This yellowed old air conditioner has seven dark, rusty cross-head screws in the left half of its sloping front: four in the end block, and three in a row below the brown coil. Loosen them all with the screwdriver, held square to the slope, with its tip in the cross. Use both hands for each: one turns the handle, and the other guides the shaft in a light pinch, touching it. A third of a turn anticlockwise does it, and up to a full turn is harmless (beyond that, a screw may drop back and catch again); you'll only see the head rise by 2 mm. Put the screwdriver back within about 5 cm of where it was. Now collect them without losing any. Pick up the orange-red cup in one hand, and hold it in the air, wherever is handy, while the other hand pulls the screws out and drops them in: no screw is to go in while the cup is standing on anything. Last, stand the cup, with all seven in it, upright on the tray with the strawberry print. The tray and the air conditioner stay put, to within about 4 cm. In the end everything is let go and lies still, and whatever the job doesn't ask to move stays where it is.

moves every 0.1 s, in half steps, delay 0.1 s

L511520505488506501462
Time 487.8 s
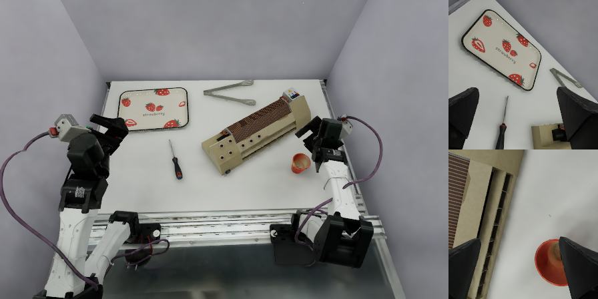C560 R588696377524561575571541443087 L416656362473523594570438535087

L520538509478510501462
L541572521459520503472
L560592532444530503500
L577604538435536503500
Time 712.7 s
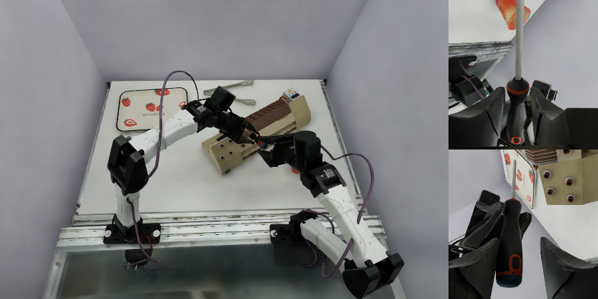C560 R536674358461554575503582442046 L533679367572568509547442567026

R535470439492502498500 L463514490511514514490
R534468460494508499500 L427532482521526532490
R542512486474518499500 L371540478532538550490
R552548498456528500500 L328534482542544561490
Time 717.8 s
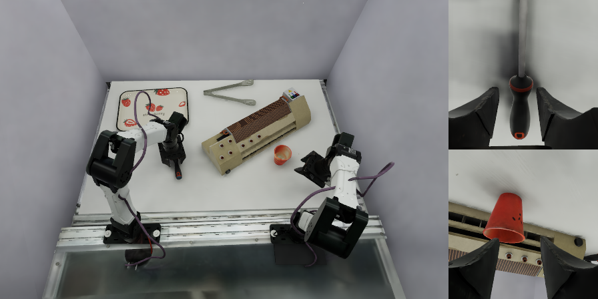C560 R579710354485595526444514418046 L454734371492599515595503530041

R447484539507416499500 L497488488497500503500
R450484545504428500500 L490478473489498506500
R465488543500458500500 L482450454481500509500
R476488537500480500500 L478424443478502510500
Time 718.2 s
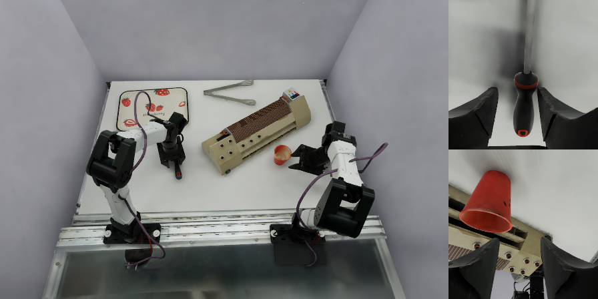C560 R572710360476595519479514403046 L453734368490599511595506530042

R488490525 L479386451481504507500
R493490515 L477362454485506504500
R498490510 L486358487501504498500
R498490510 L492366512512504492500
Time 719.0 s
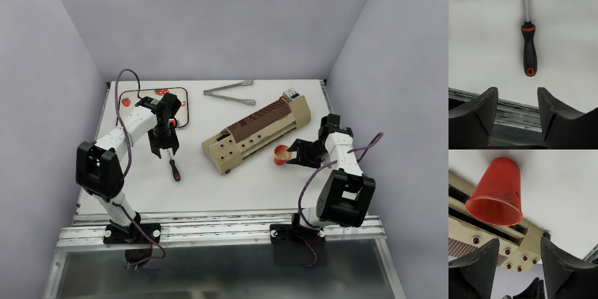C560 R570708364475595518485515402046 L451705367490599510595507531042

L506480525512502492500
L507482523511502494500
L506482525511502494500
L507482523511502494500
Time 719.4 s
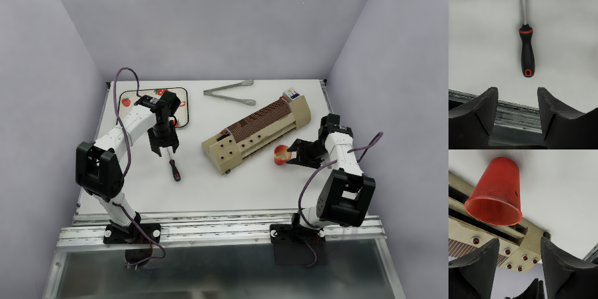C560 R570708364475595518485514402046 L451705367490599512595506531042

L506484520511502494500
L504490515509502495500
L502494510506502496500
L502496505
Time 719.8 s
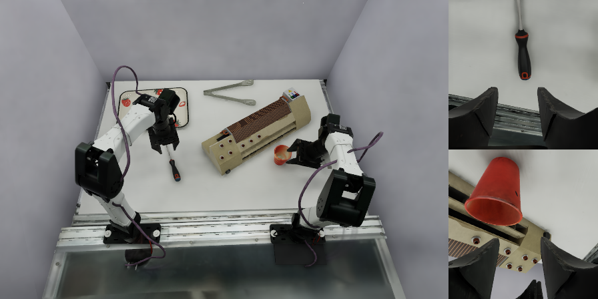C560 R570708364475595518484514402046 L452703370492599515595503531042

hold
hold
hold
hold
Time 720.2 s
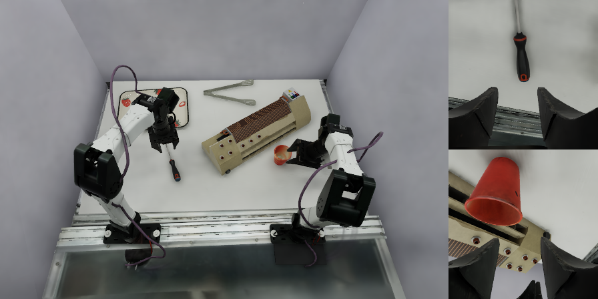C560 R570708364475595518484514402046 L452702371493598517595502530042

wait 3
R501502507503502499500
R501504516505502498500
R502512525508504497500
R500520533511504496500
R496530531510504498500
R493542525507504499500
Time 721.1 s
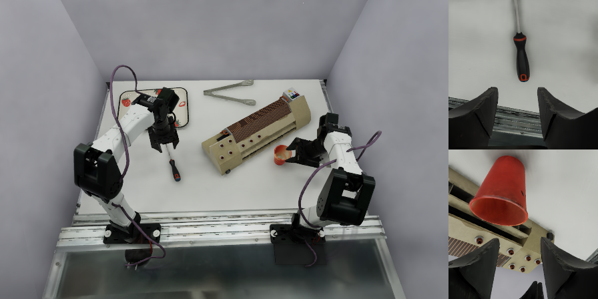C560 R569709366476595520484517403046 L452702371493598517595502530042

R491554516
R490558511
R490554502500502500500
R490550493498500499500
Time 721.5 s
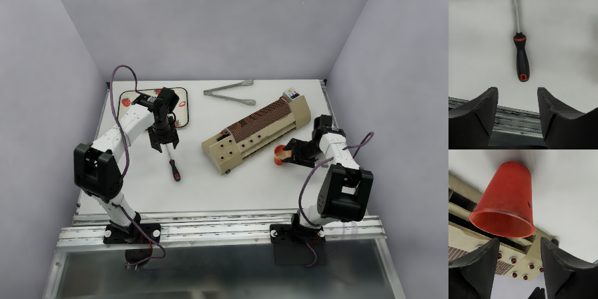C560 R567715368475595521484517403046 L452702371493598517595502530042

R491542485494500499500
R492536479491498500500
R495528482493500501500
R499522484
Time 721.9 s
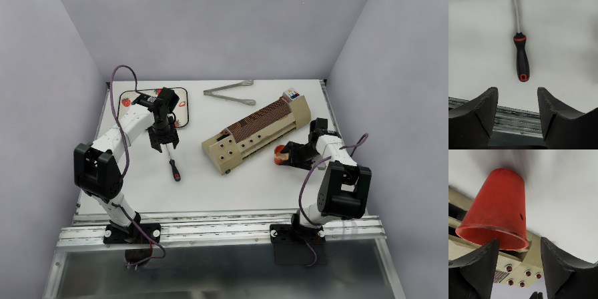C560 R565719367475595519484515402046 L452702371493598517595502530042

R500518487
R501516489
R501516489
R501516489
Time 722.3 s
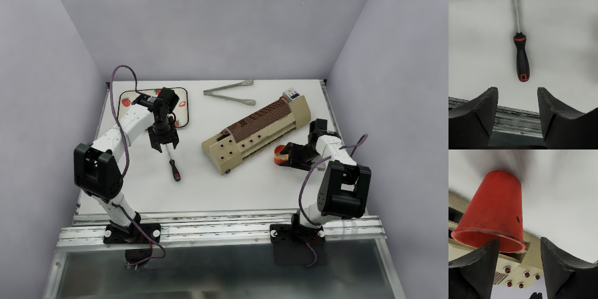C560 R565719367474595518484514402046 L452702371493598517595502530042

R500512491
R501506498
hold
hold
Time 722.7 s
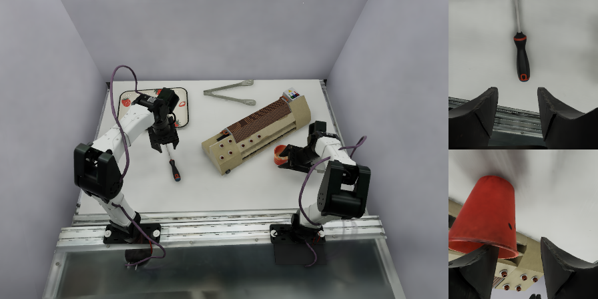C560 R565721365474595517484513402046 L452703371493598517595502530042

hold
hold
hold
R501500498498500499460
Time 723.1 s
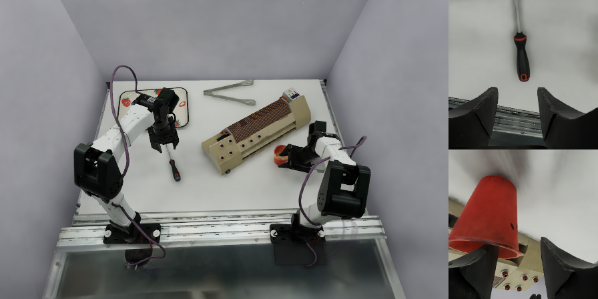C560 R565721366474595517484514402046 L452703371493598517595502530042

R501500498498500499460
R501500498498500499467
R501502498498500499490
R501502498498500499491
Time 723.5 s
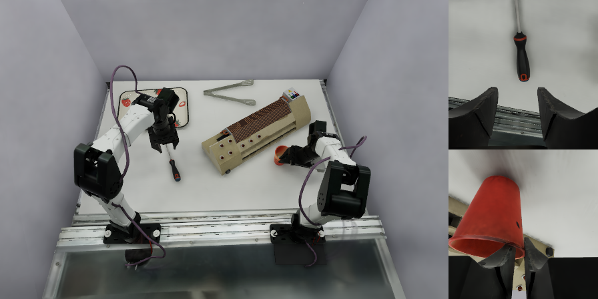C560 R565721366474595518484514402010 L452703371493598517595502530042

R501502498498500499491
R498494481491500500491
R494488464481500502491
R493470457479498502491 L522496515508506488500
R492452450477496503491 L543490531517512477500
R482438443486474498492 L598464550542536453500
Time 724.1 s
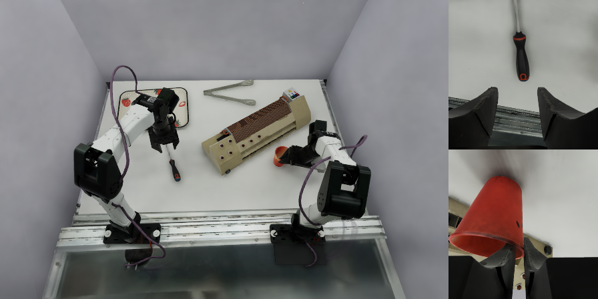C560 R565720364474596514484510402009 L452703371494598517595500530042

R472424445498452495492 L644438564563556430500
R449420430505424494492 L676404544584582418540
R427424409507404494492 L697376518598600413540
R403436400508400502492 L688370483603610420533
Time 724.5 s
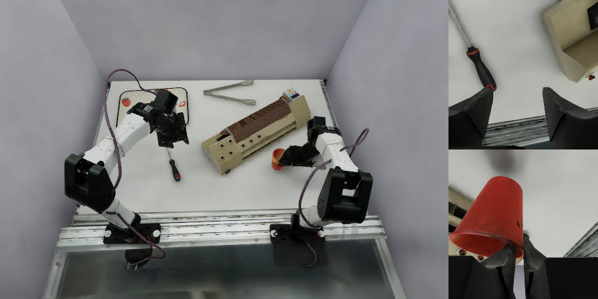C560 R560712357474596507505508400008 L467697373527589537595469505068

R392442404510406507492 L674368462607612426506
R395456416508422510492 L655382446613612436500
R399466427505434513492 L642392436619612443500
R426478446502454510492 L631406431628610447500
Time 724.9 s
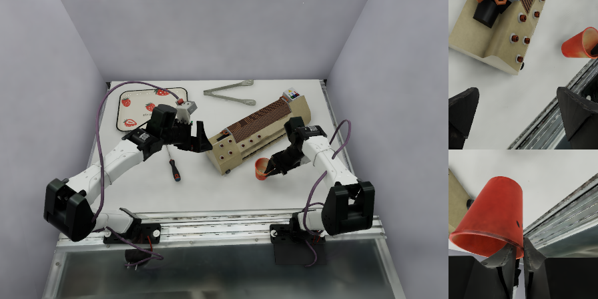C560 R544706343473596498549512414008 L489686364573555541568451445087

R449486459499468506492 L623414429635608450500
R473488477500484504493 L613446431641602453500
R486488487500492504493 L606468432644596454500
R494488493500496504493 L589538446604576471500
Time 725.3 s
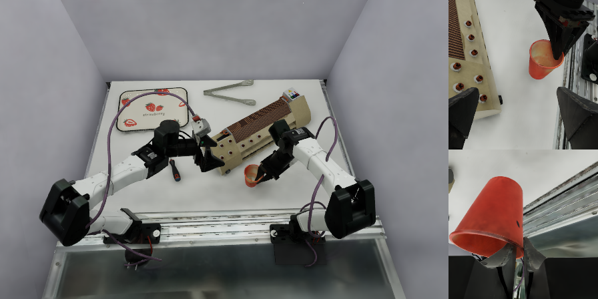C560 R536706337472596493562513423008 L504683352596522517521483404087

R494488493 L570594453565558488500
R494488493 L542612466519534507500
R494488493 L521618474487516518500
R494488493 L511570485485506513500
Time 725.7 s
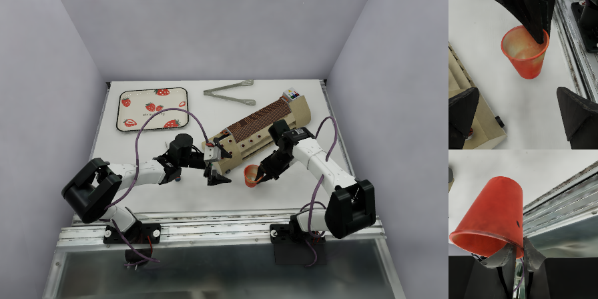C560 R536706337472596493563513423008 L513698346598518496495505400087

R496490494 L510536489493504506500
R497492497 L509514491
R498494499 L510508493
R499496502 L509506495
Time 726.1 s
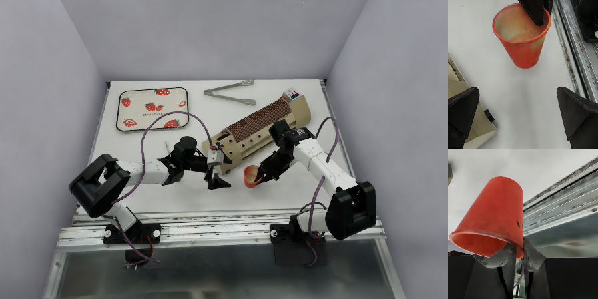C560 R536705336471595492563513423008 L513706344597524494494499400087

R498496504 L509506495
R498496504 L508506497
R498498504 L507504499
L504498502
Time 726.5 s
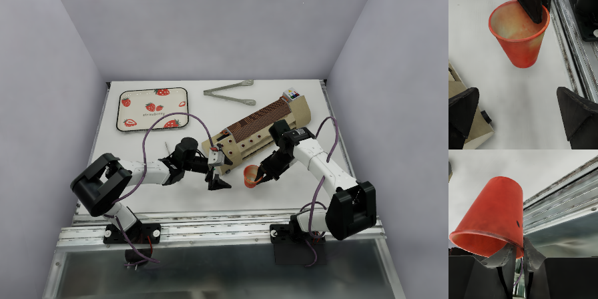C560 R536704336470595492563514424008 L513707344597524492493499400087

L504494502
L502494501
hold
hold
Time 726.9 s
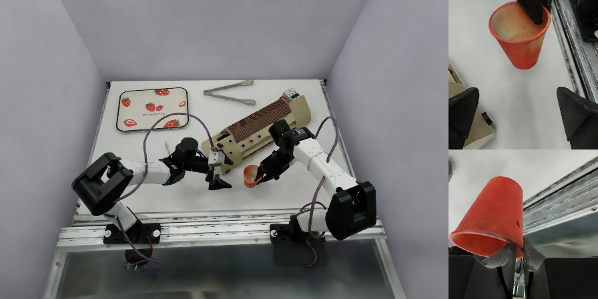C560 R536704336470595492563514424008 L514707344597524493492500400087

hold
hold
L507500503496498500500
L513500506493494501500
L529498509491490500500
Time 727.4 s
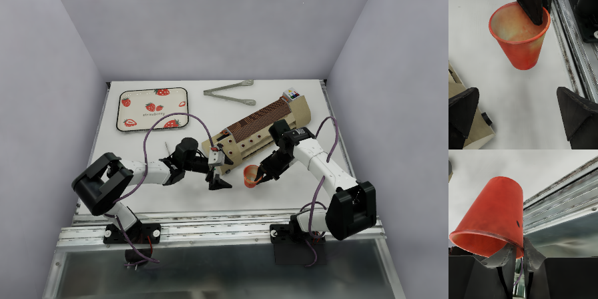C560 R536704336470595492563514424008 L514707343597524492493498400087

L542494513491488500500
L561490515496488498500
L574484517500490496500
L581486515504492495500
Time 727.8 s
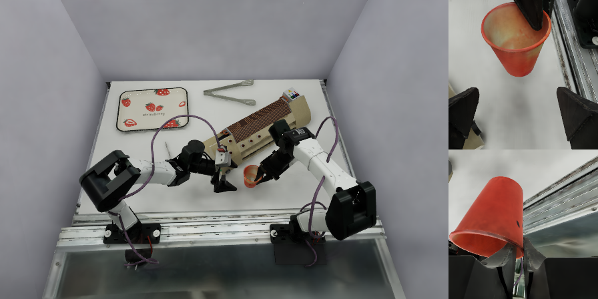C560 R536704336470595492563514424008 L520709342596525492494492400087

L581492515504492495500
L576496513506494496500
L569498508504498495500
L553494505504500495500
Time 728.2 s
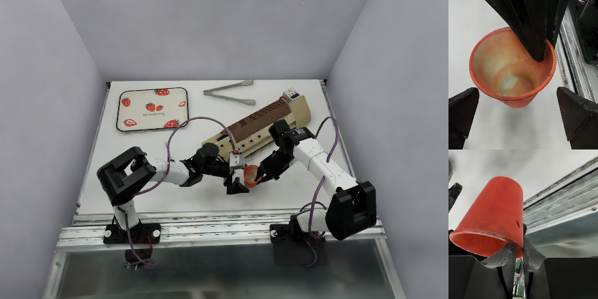C560 R536704336470595492563514424008 L531711340596526492494492401087

L542490504504502495500
L527484508504500495500
L518482513504498495500
L513482515504498495500
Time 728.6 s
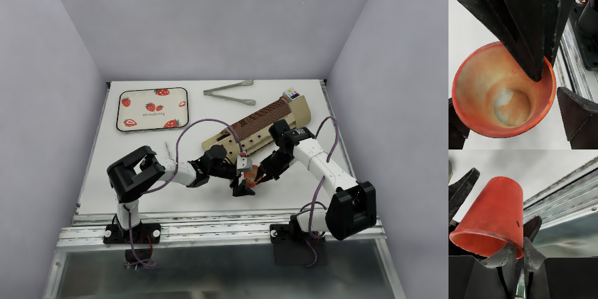C560 R536704336470595492563514424008 L536713339596526489491492401087

L511484514504498495500
L511484514504498495500
L511484514504498495500
L509486513503498497500
